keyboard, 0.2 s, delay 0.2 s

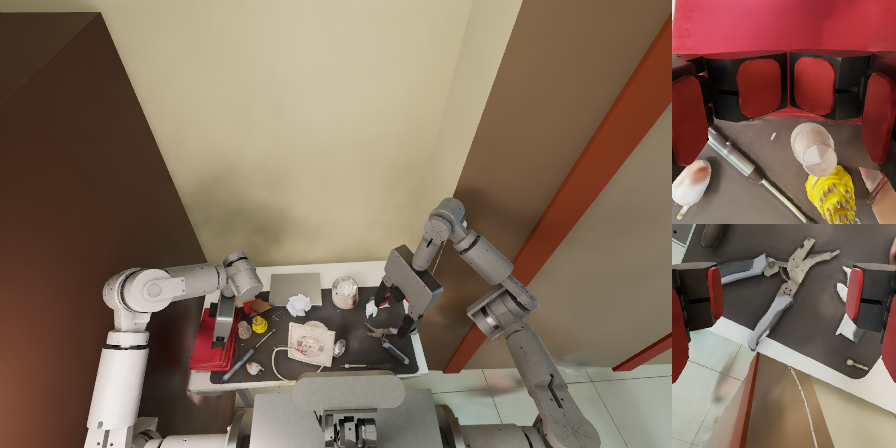R 204 1103 563, -12 99 -1, -52 -5 85, 106. L -386 1190 541, -31 95 0, -2 -1 100, 1. Camera 1259, 1 75 66, 100 -1 0

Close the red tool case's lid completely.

L> d2 f10 l1 x1
